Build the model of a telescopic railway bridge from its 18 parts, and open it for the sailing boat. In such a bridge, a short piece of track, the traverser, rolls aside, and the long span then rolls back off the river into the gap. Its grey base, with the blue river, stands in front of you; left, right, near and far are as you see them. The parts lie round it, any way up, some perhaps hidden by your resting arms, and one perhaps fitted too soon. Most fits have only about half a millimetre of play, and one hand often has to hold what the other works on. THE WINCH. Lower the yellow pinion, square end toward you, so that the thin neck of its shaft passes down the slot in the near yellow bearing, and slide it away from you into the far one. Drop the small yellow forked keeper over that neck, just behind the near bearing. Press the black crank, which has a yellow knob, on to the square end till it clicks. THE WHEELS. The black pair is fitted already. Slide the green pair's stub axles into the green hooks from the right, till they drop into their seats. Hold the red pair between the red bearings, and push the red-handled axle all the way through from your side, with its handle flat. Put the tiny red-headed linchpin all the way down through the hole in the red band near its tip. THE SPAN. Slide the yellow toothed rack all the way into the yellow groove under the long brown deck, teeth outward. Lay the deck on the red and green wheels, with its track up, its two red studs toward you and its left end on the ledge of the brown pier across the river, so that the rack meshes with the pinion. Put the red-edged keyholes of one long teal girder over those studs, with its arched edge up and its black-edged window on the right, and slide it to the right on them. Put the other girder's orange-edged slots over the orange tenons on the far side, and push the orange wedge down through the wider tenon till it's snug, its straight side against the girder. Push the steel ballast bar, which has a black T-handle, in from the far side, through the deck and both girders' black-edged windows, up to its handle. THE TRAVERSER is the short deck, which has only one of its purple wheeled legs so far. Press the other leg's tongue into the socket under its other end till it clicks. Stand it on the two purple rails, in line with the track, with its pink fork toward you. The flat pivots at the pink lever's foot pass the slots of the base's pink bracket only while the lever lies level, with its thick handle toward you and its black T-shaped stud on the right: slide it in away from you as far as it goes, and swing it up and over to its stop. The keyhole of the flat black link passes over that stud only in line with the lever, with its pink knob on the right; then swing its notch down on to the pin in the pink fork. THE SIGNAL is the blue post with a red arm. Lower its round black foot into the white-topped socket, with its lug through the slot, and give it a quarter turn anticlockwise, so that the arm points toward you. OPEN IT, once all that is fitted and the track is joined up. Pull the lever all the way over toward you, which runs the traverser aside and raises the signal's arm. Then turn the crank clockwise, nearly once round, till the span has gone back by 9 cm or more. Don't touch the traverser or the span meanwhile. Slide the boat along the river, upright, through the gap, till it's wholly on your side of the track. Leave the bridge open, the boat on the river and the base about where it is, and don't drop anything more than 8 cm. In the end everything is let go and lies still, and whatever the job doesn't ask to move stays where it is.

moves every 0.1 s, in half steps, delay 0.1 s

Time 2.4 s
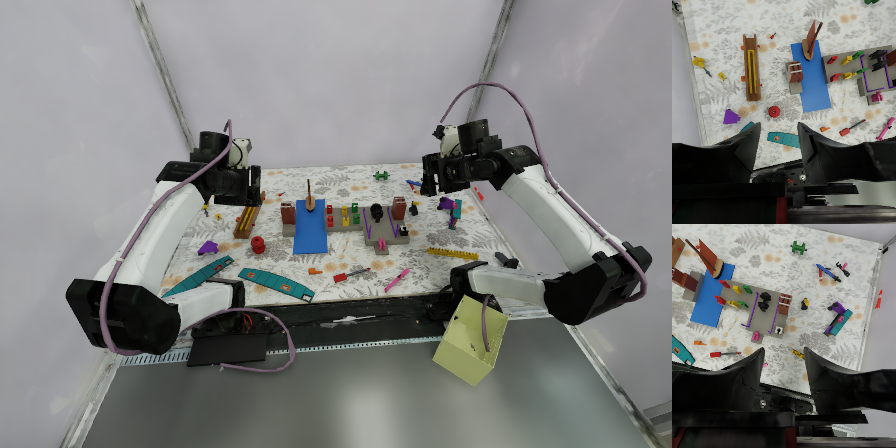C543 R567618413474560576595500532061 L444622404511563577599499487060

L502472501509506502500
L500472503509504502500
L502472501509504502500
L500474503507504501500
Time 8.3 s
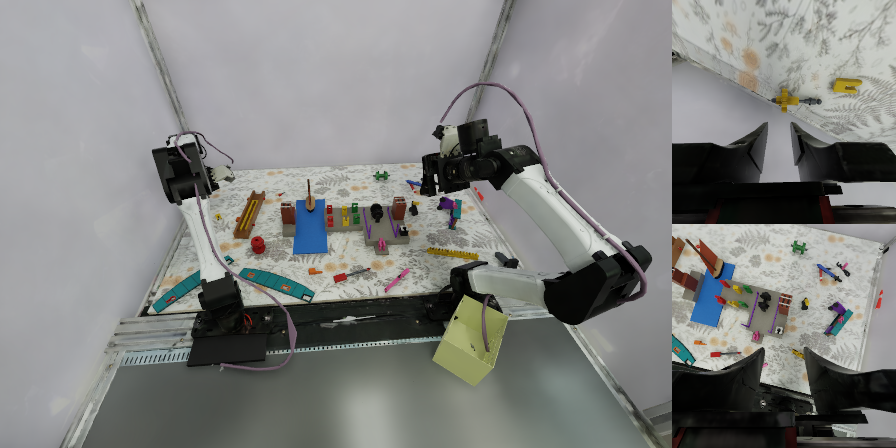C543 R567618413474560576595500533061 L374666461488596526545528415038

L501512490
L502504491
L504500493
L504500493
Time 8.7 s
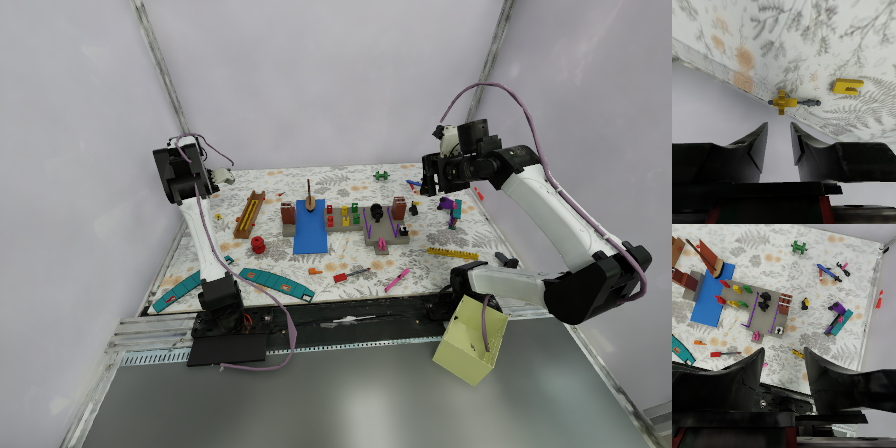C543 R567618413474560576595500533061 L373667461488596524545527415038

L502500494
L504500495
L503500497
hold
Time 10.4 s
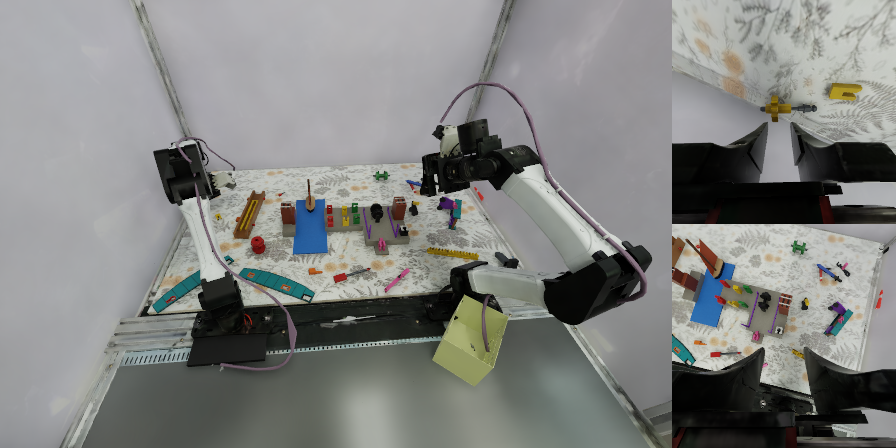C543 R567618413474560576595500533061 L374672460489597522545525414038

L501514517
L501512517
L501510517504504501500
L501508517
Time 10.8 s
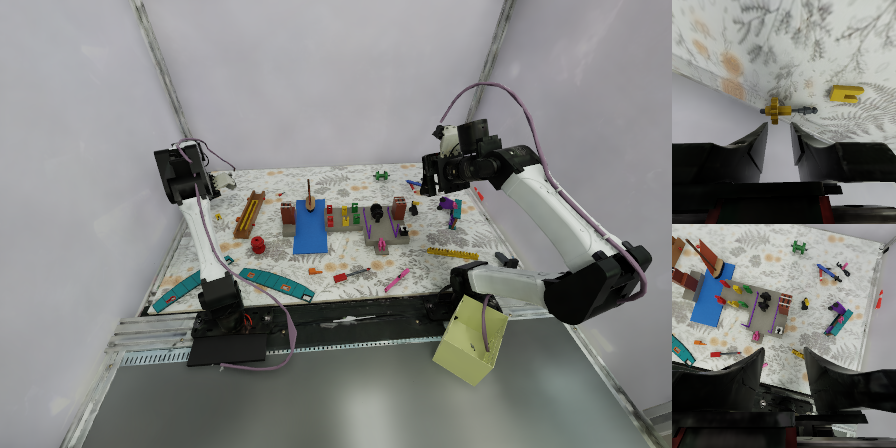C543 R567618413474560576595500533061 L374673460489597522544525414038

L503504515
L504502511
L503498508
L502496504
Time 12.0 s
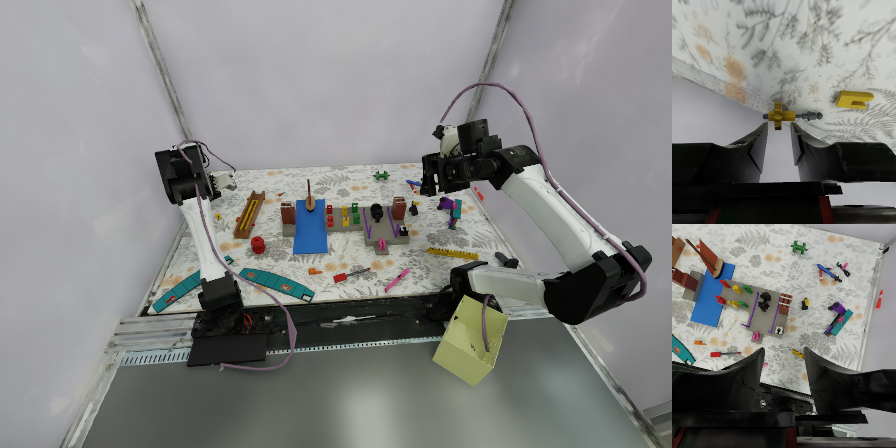C543 R567618413474560576595500533061 L373674462489596524543526414038

L500496500
L500496500
hold
L500496500
hold
L498496499
hold
L500496500500500500462
L500496500500500500462
L500496500500500500475
L501498498500500500492
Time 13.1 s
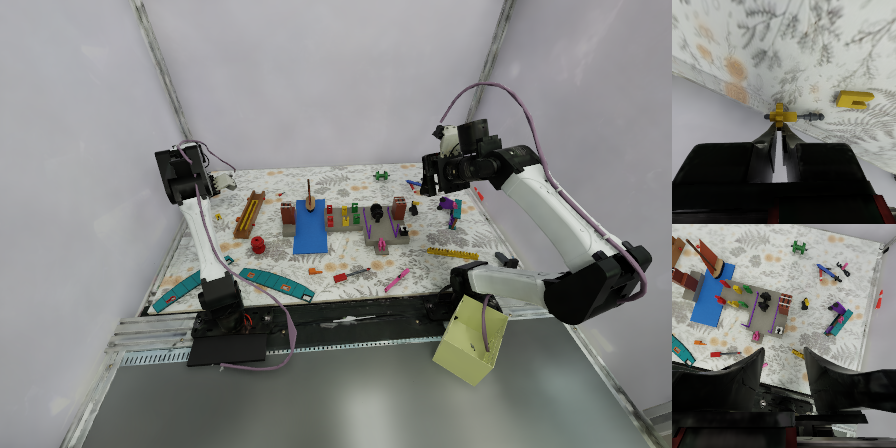C543 R567618413474560576595500533061 L373674462489596524543526414009

L501498498500500500492
L500498500500500500492
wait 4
R494508500497500503500 L500488500
R492514501496500507500 L500480497
R475536502486500517500 L510464498501498498492
R459556502478498526500 L521450497502498494492
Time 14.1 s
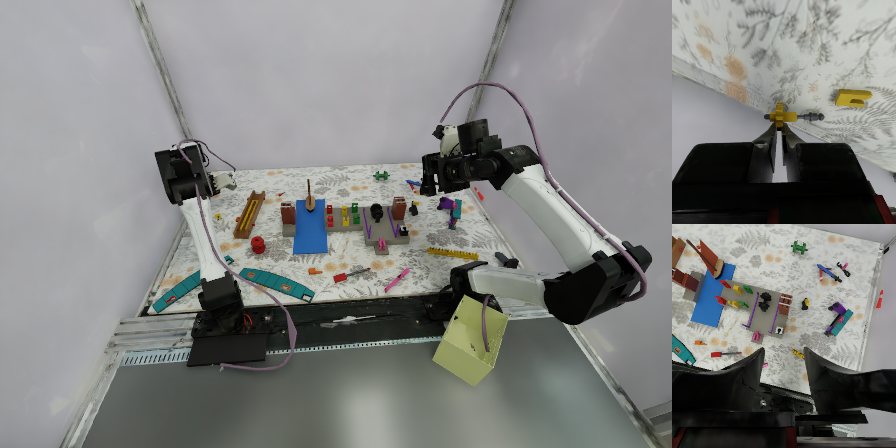C543 R567617413473559576594501533061 L373673461489597523543525414009

R446580501467496532500 L548440496506494487492
R439592500462496536500 L571436495510490479492
R450574500465498531500 L571442495510490479492
R454562498470498529500 L580448492508488475492
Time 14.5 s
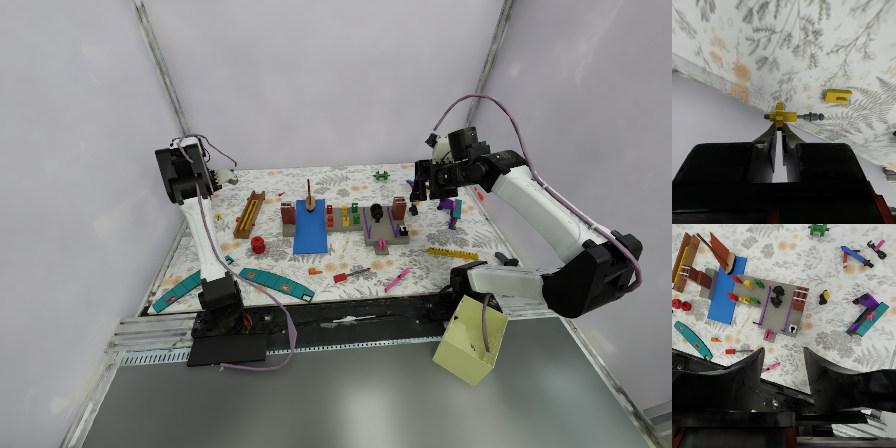C543 R559628413463566566592519534061 L380666462494596526546526415009

R457552498472500529500 L587462485505486470492
R457558498471500528500 L598474481502484464492
R469552497473500522500 L581480480501486472492
R470550495475502520500 L586478479500486469492
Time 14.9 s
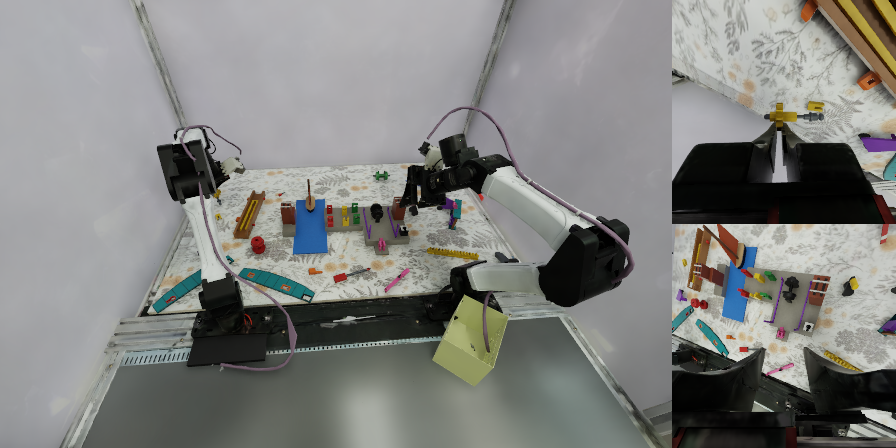C543 R554634413455568558589532532061 L391661462505596529553522418009

R470546495475502520500 L591478480499486467492
R470552492470502522500 L599478480499486465492
R474546493473500519500 L588480481499488467492
R478540492479500516500 L592480479497490466492
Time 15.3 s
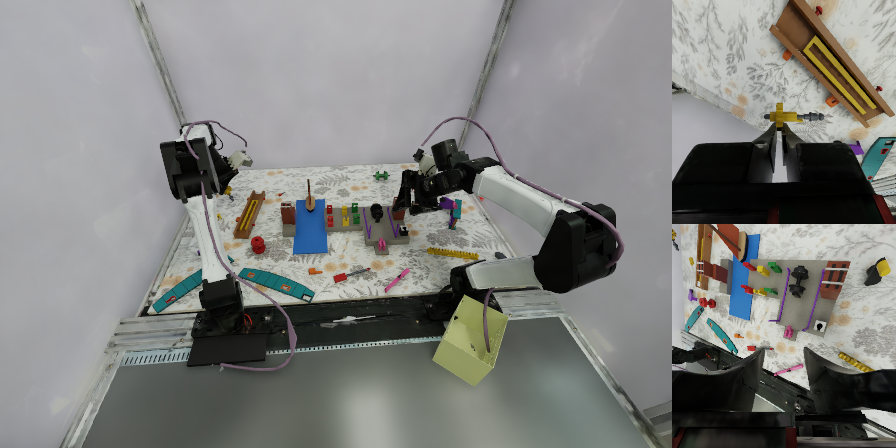C543 R549639414450570551586542528061 L403658462515594530558516420009

R485534490481500513500 L595478479497490466492
R488528490484502513500 L603478478497490463492
R491528489484502510500 L588482478496492468492
R495530490486502507500 L594480480496494468492
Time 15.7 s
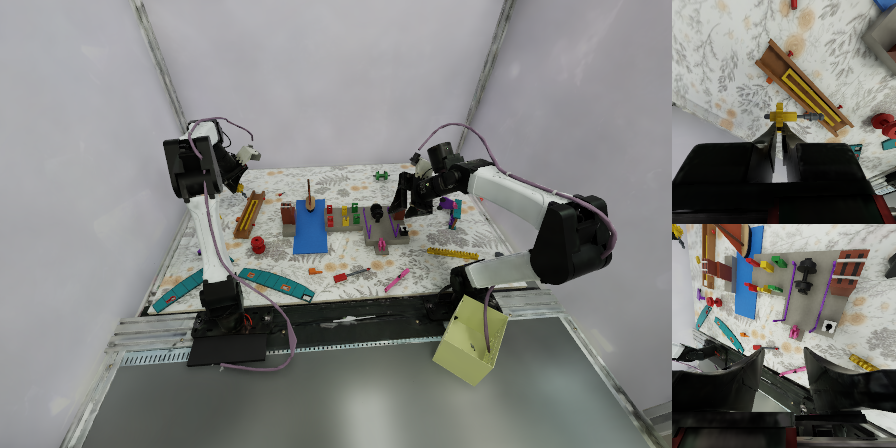C543 R547641414446570547584548526061 L415655461527591530562508422009

R499526489489502504500 L594480480498496469492
R501524490490500502500 L605480476496496468492
R502524489490500502500 L589482479496496470492
R502522489490500502500 L592478484501498472492
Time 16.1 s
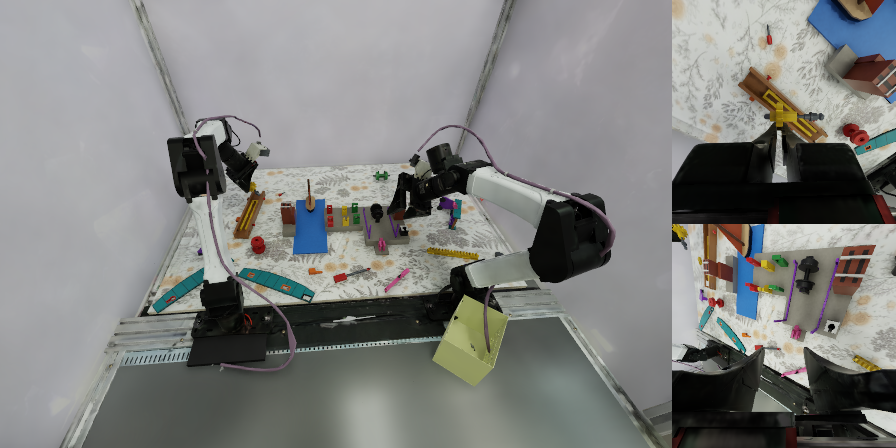C543 R547642414445569547584549525061 L428653459537588529563499422009

R503520490490500502500 L592480484501500472492
R502514494493500502500 L599482482501502472492
R500506497 L583480489502502476492
R500504497 L589482489505506475492
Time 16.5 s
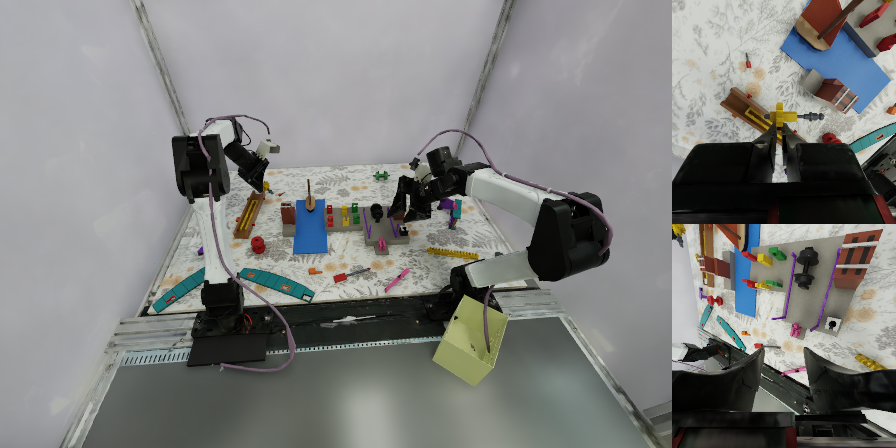C543 R547644413445571544583551523061 L441651456547584527561491421009

L591484486505508475492
L599486482505512475492
L584486488505510478492
L587488488507512480492
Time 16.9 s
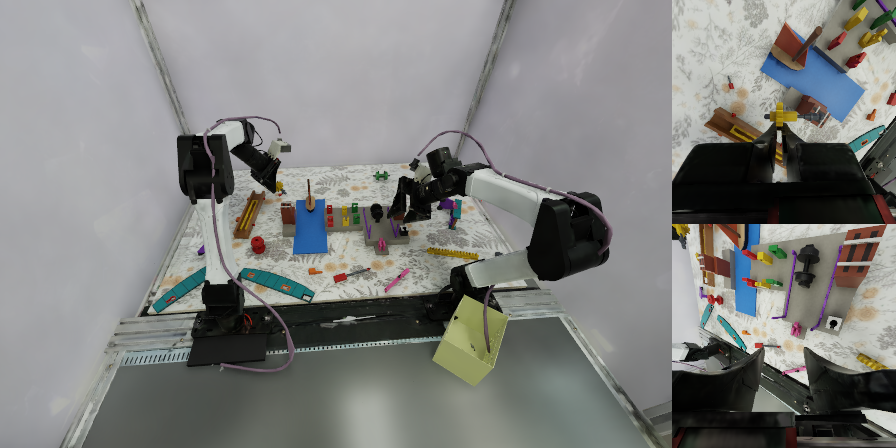C543 R547644413444571544583551523061 L454649454555580524555487417009

L587492485508514481492
L596494480508518481492
L578492486509514484492
L585492486512518484492
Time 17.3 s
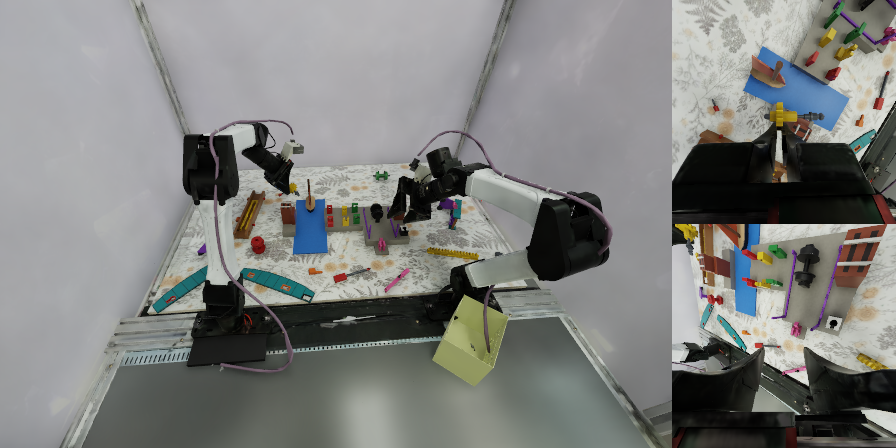C543 R547644413444571544583551523061 L466650451561577520547486413009

L585498484513520485492
L594502480515524486492
L577500484513520488492
L581502485515522489492
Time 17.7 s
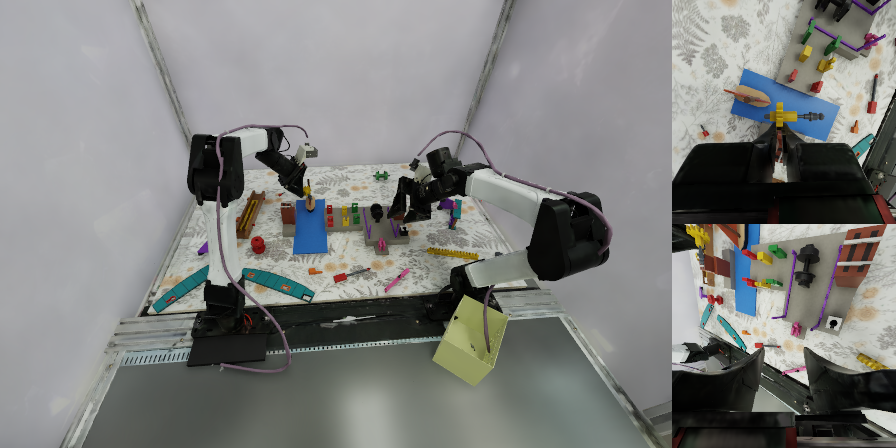C543 R547644412444571544583551523061 L478651448566574516536487408009

L581506485516524490492
L588512481516526493492
L574510484516522493492
L577516484518524494492
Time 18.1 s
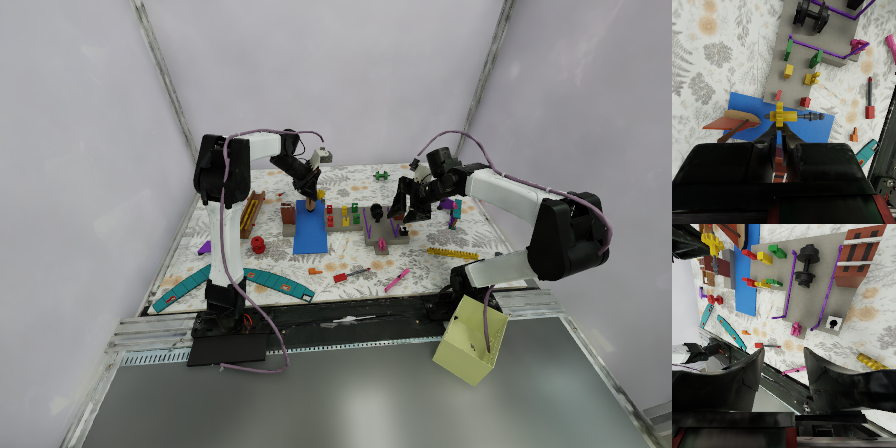C543 R547644412444571544583551523061 L490652445568572511526491404009

L569524488517524496492
L564526489517522496492
L552526495514518499492
L542534497511514499492
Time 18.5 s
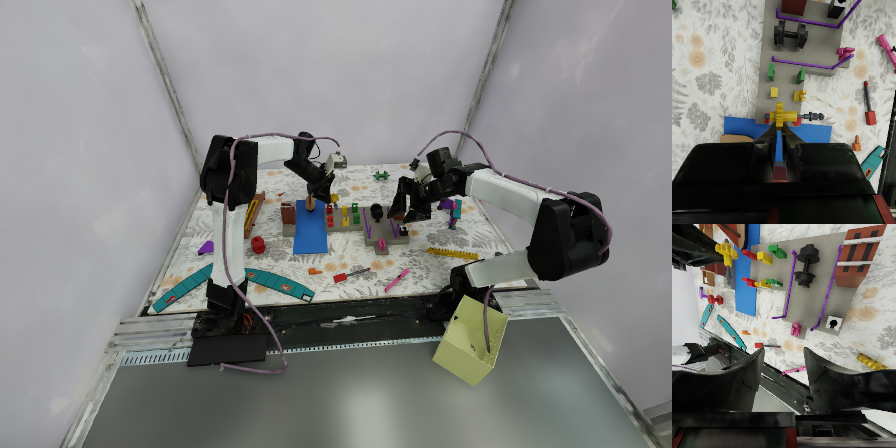C543 R547644412444571544583551523061 L500653442570570509515497401009

L534540497507512501492
L527546499506508502492
L521550500503506503492
L518550500503504503492
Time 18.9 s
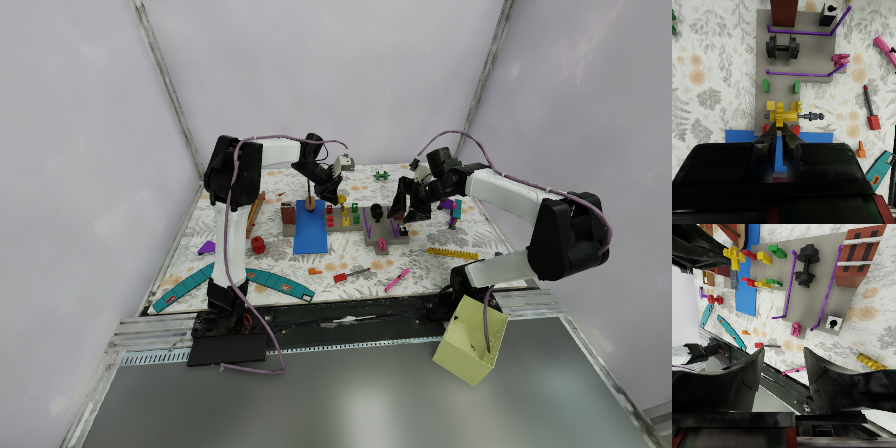C543 R547644412444571544583551523061 L505654441571570507510500400009

L513544500
L509546502
L506548500
L506552500
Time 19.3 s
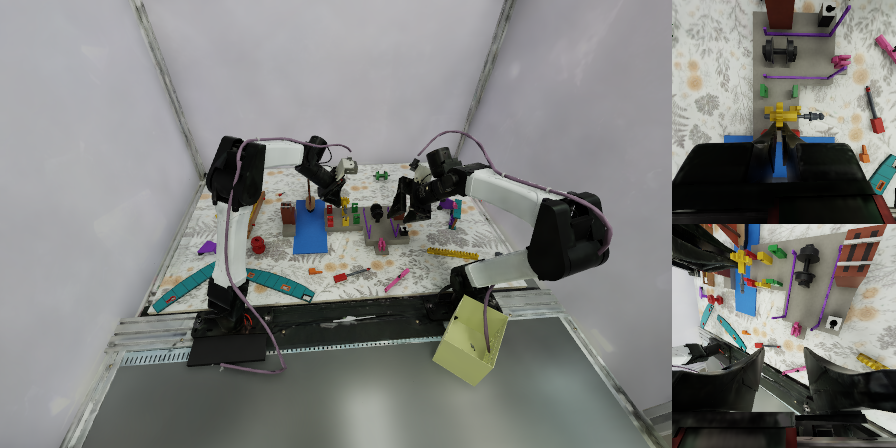C543 R547644412444571544583551523061 L507655441572569508508502400009

L503550500
L502544501
L500538503
L499536502
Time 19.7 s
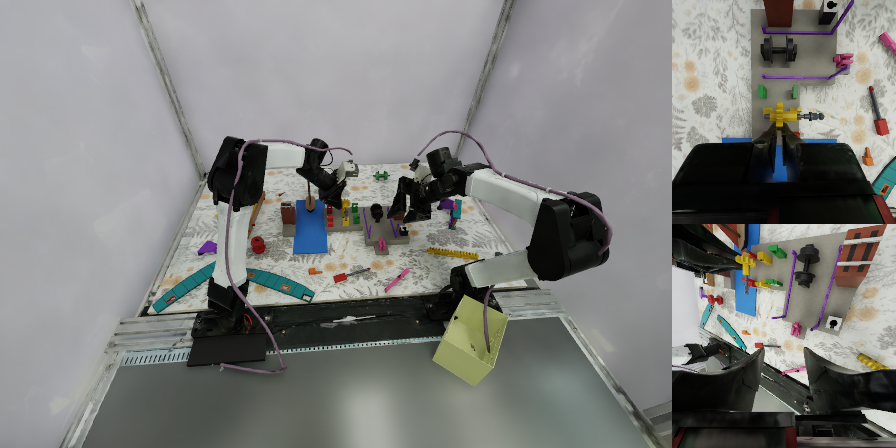C543 R547644412444571544583551523061 L508657441572569507508502400009

L497536500
L498532499
L500520500
L502506501
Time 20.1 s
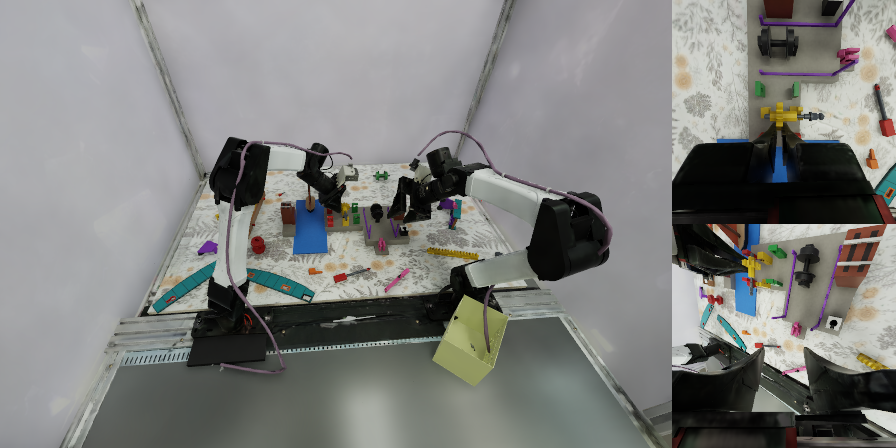C543 R547644412444571544583551523061 L507662441570571507508501400009

L502496501
hold
hold
L500496497
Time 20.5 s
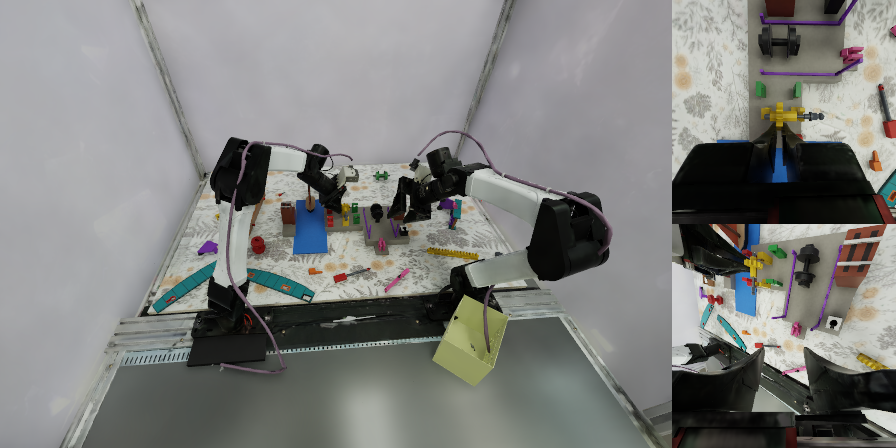C543 R547644412444571544583551523061 L508662441571570508509502400009

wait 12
L497500497
L496504499498502496492
L497506497498502493492
L500508494499502492492
L504504495499504492492
L506494502503504490492
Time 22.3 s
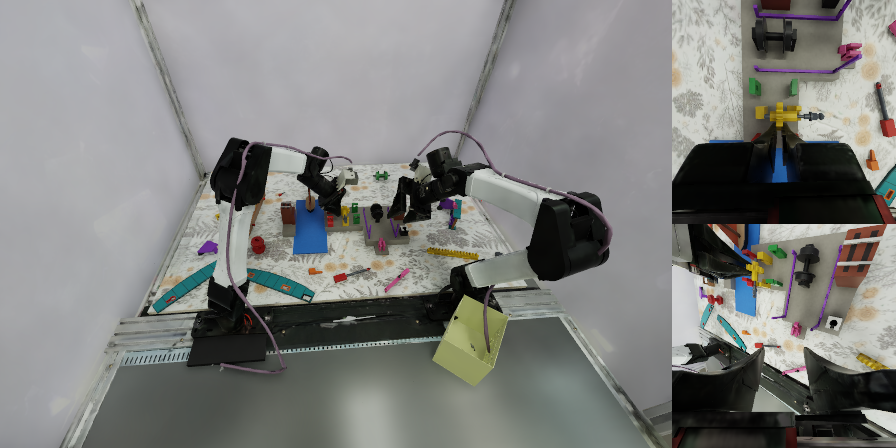C543 R547644412444571544583551523061 L507665439570571506509500400009

L507488504502504491492
L507488504502504491492
L507488504502504491492
L507488504502504491492
L505490504502502491492
L505492504502502494492
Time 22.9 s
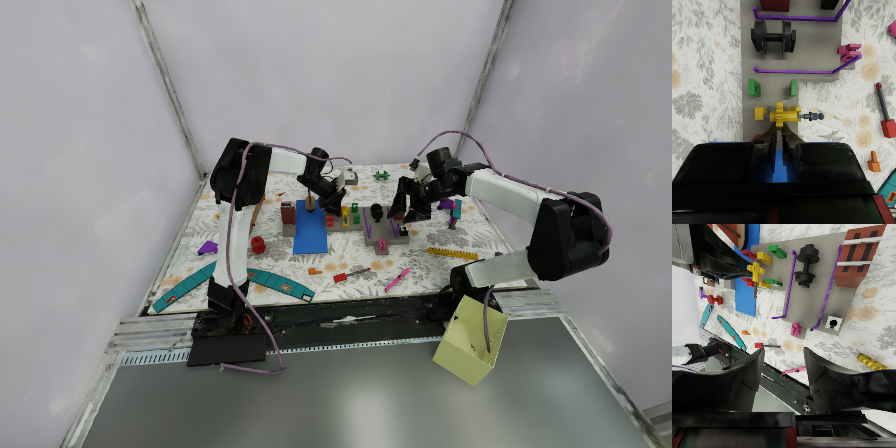C543 R547644413444571544583551523061 L508664439572569505508500400009

L502494504
L498496506
L496498507
L496498507
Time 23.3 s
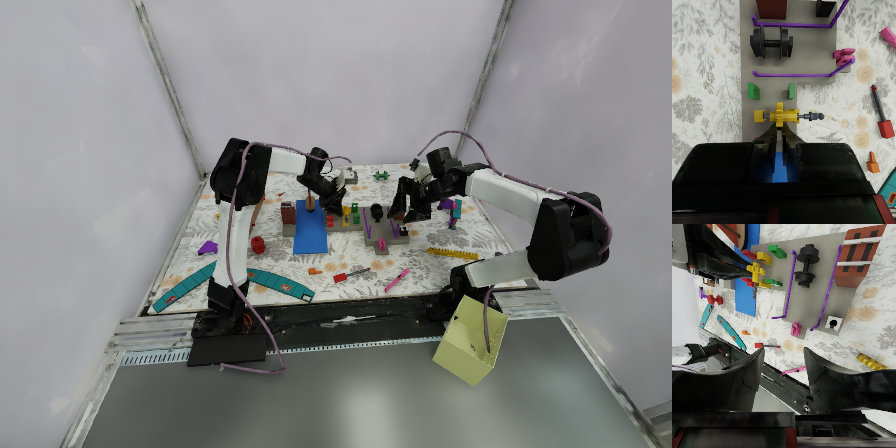C543 R547644413444571544583551523061 L508663439574568504507499400009

L496498505
hold
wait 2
L497502503
L497504503
